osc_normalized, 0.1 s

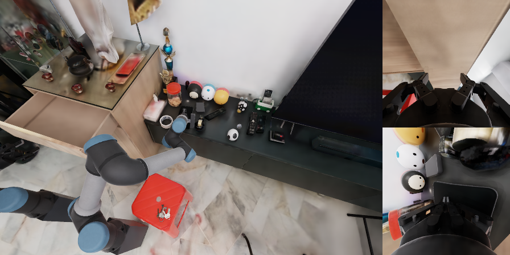R 816 -395 169, 73 15 -67, -65 -14 -74, 1. L 255 266 346, 82 -57 7, -9 0 100, 85. Camera 174 -657 1122, 50 17 -85, 32 -95 0

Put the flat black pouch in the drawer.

[0.002, -0.003, -0.007, 0.000, 0.000, 0.000, 1.00, 0.000, 0.000, 0.000, 0.000, 0.000, 0.000, -1.00]
